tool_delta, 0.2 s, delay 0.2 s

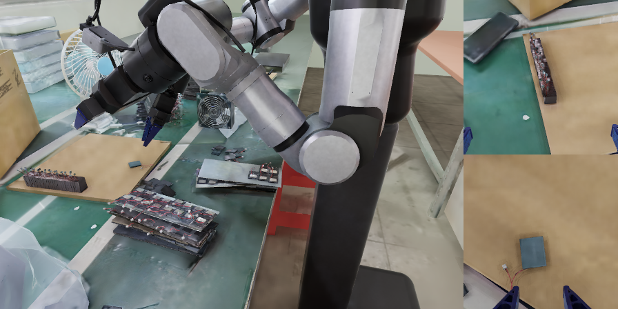R -235 385 767, -50 84 -20, -34 2 94, 34. L -255 231 570, -76 57 32, 39 1 92, 103. Camera 461, 0 49 87, 100 0 0

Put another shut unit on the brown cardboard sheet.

R447494472493489519501
